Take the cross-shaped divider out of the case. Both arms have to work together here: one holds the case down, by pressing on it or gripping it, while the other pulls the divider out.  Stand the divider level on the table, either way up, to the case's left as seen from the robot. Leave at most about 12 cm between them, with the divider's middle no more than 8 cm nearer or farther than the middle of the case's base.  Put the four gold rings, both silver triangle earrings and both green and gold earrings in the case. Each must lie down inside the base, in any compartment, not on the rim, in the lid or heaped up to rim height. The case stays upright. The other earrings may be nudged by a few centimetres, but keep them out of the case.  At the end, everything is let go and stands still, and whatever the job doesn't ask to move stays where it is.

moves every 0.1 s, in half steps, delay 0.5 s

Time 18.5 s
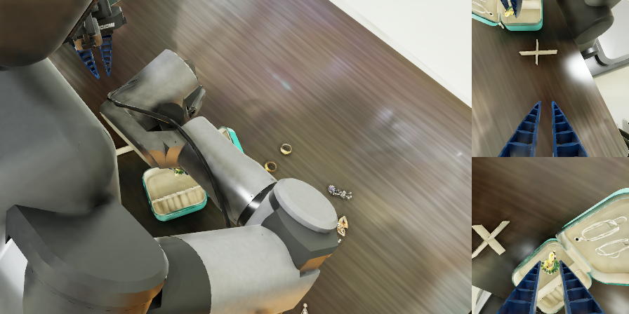C563 R472732362505599514594500467025e509654304 L437716402517586452406500467015e370627416

R500514497e485514490
R500510497e485516490
R497506497499502502514
R500504500499502502506
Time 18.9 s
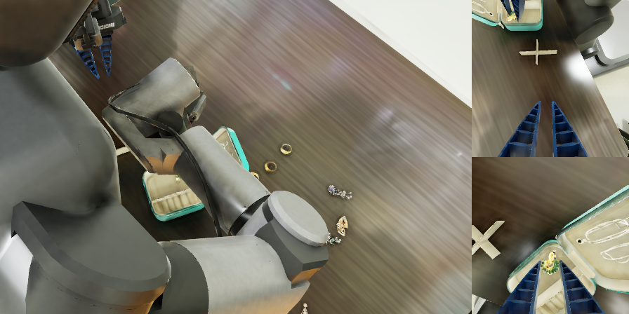C563 R472735362505599514594500467025e507657302 L437716402517586452406500467015e370627416

hold
hold
hold
hold
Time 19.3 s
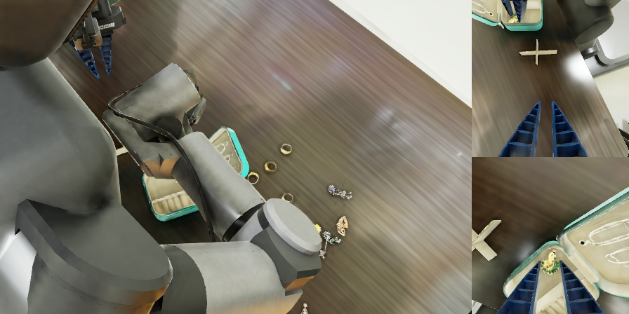C563 R472737362504599514594500467027e505659301 L437716402517586452406500467015e370627416

R498476499
R500452500
R506444492501496498500
R515450479500492497500
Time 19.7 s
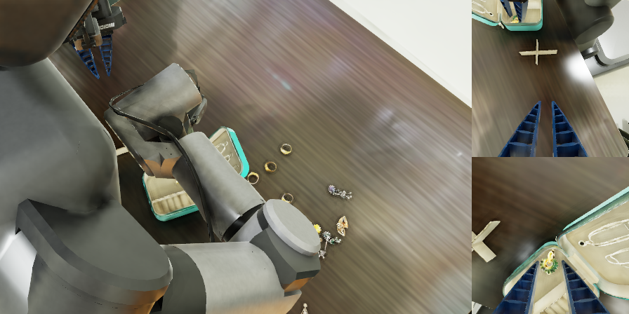C563 R472737362504599513594500466032e505659301 L437716402517586452406500467015e370627416

R528472459498484496500
R535490448497480497500
R536500439496478499500
R537500442496480499500
R546500450496480499500
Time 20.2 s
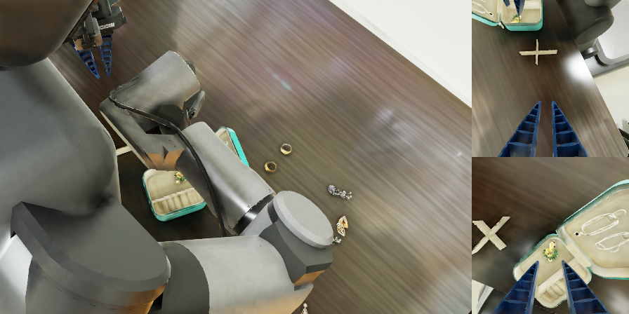C563 R472729360503599513595501467032e509655301 L437716402517586452406500467015e370627416

R553500458497480500500
R562500468496480499500
R564500475496478499500
R569500484496478499504e539444488
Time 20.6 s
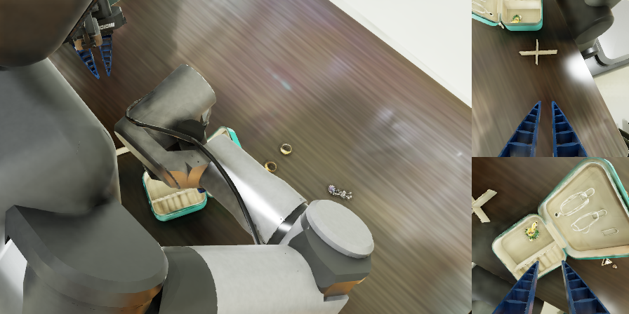C563 R478727350503599511598499482032e519650295 L437716402517586452406500467015e370627416

R574500488494480498500e536440493
R579498495495480496500
R573498495497482497500
R572500494497484497500
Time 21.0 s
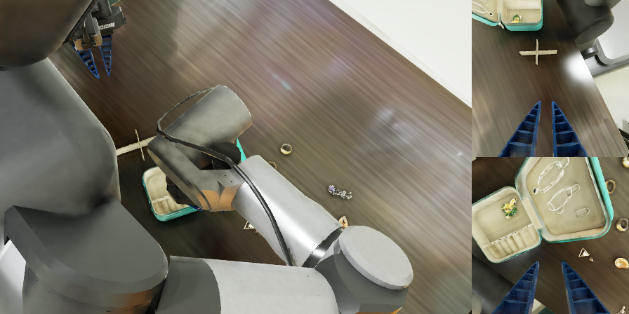C563 R489727342501600508600500498032e526644287 L437716402517586452406500467015e370627416

R572500494497484497500
R573500495496482499500
R572500494496482499500
R547498497497492497500
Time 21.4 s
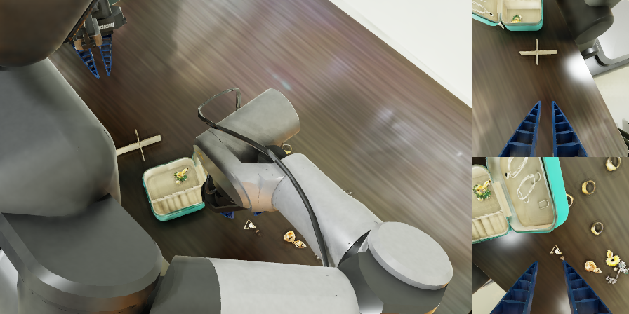C563 R500727340499600505599500513035e532635285 L437716402517586452406500467015e370627416

R539500496497492497500
R539504496497486500500
R542504496498490499500
R528502497498494499500
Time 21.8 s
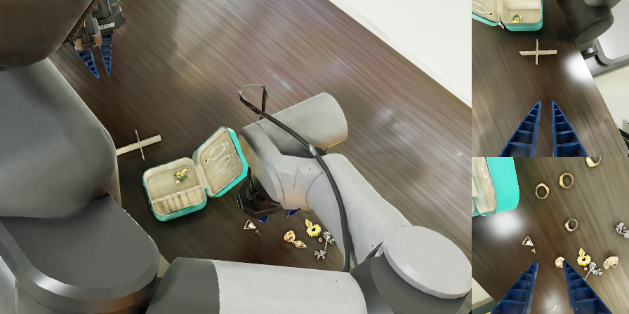C563 R516727339499600503596500529035e535630282 L437716402517586452406500467015e370627416

R518508497
R515514497
R513516497498498499500
R508514496
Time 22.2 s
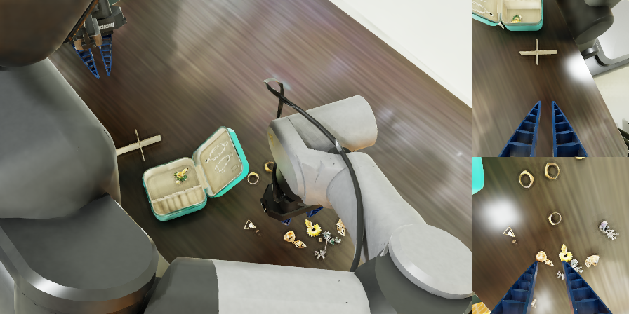C563 R524727338499600501593501537035e535628282 L437716402517586452406500467015e370627416

R507512498
R508512496
R510510498500498500500
R510510498
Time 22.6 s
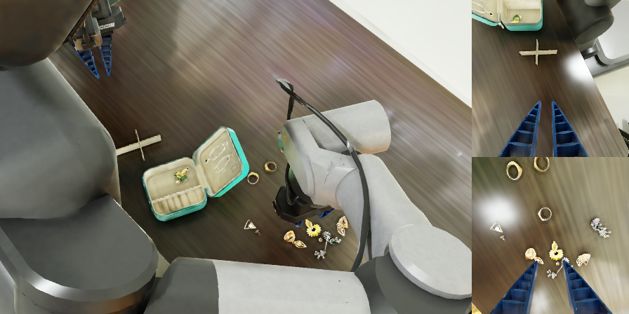C563 R528729338500600501592500540035e535628282 L437716402517586452406500467015e370627416

R504508498
R500504497
hold
hold
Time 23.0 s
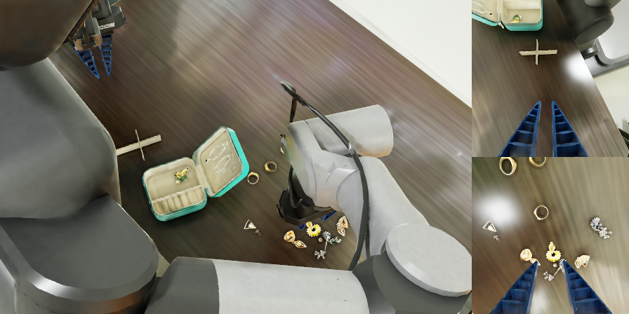C563 R530731338500600500591500540035e535629282 L437716402517586452406500467015e370627416

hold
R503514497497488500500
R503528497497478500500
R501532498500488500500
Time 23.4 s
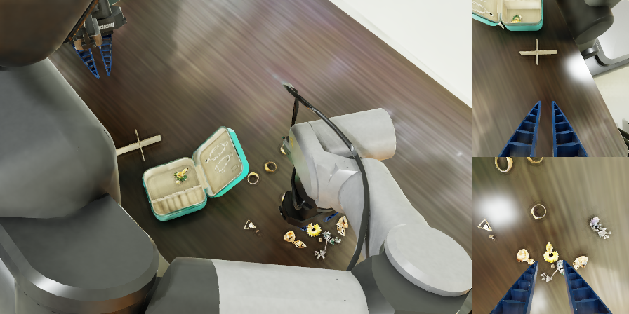C563 R530732338500600500591500541035e535629282 L437716402517586452406500467015e370627416

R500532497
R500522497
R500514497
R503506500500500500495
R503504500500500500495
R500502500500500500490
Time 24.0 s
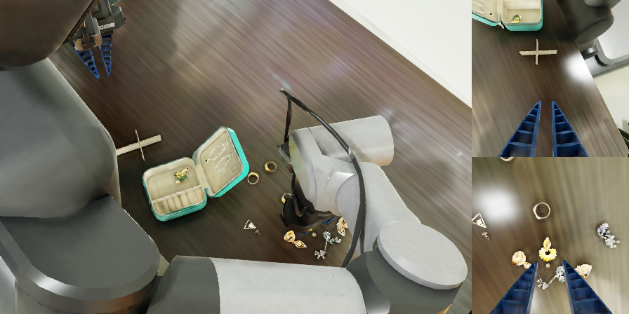C563 R531736338500600500587500549035e534631283 L437716402517586452406500467015e370627416

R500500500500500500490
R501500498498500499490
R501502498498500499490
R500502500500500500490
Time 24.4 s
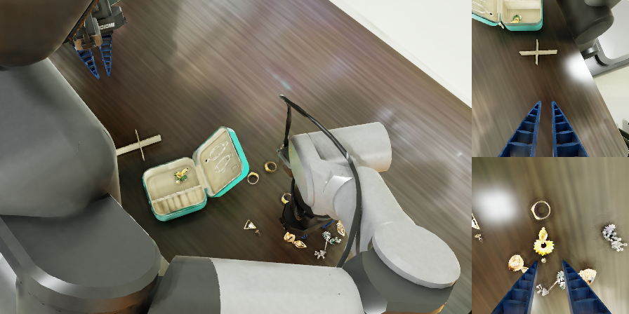C563 R531739338500600500587500549032e533633284 L437716402517586452406500467015e370627416

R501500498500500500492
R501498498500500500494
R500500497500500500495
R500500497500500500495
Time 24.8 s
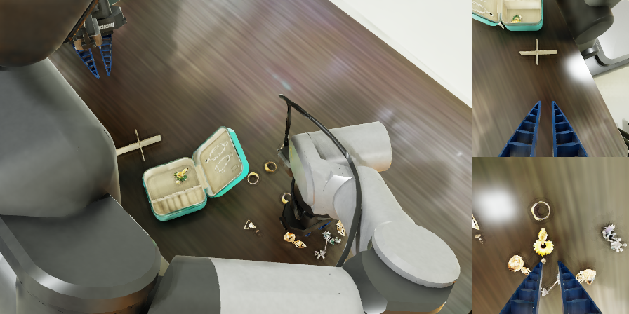C563 R531739338500600500587500549019e533633284 L437716402517586452406500467015e370627416

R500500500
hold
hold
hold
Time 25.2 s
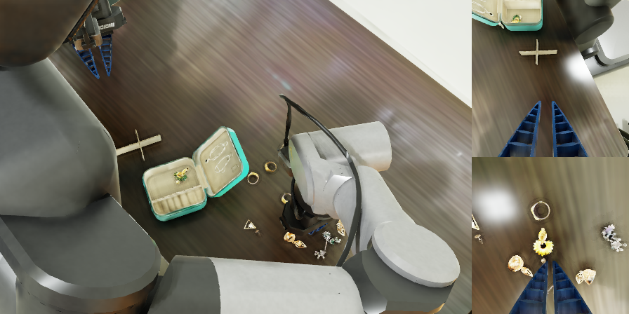C563 R531739338500600500587500549006e533633284 L437716402517586452406500467015e370627416

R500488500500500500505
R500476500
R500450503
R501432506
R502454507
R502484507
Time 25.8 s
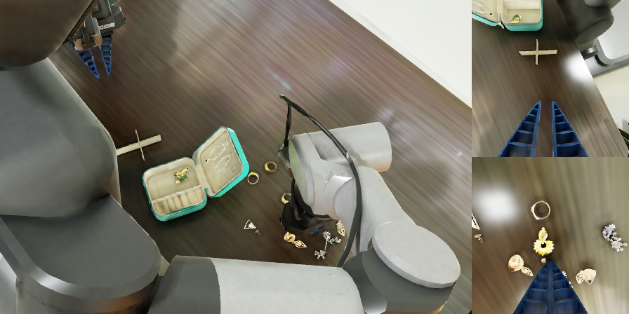C563 R531739338499600500587501549000e533633284 L437716402517586452406500467015e370627416

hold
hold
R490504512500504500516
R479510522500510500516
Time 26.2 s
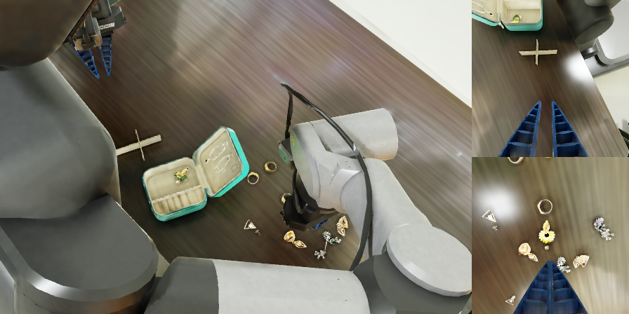C563 R531731337499600499587501549000e535628282 L437716402517586452406500467015e370627416

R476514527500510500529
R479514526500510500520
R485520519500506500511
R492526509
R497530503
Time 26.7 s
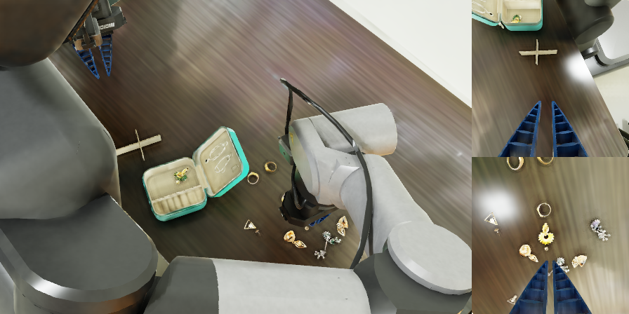C563 R529730339499600500588501547011e535628283 L437716402517586452406500467015e370627416

R499532502
R498524499
R498514499
R500506500500502500495
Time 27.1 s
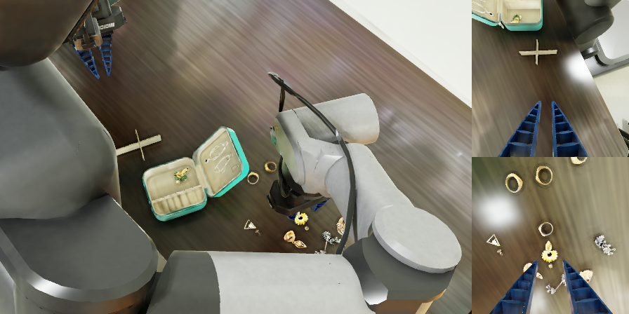C563 R526733343499600500591501542035e533631287 L437716402517586452406500467015e370627416

R502502501500502500495
R502502501501500498490
R500500503501500498490
R497500500500500500490
